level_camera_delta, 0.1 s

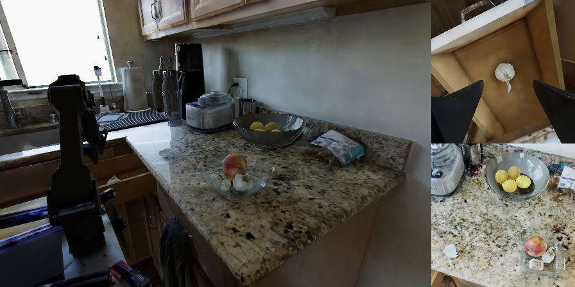R -487 370 838, -2 99 10, -16 -11 98, 72. Camera 360, -1 36 93, 100 3 0

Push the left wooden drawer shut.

R450490467504486492490
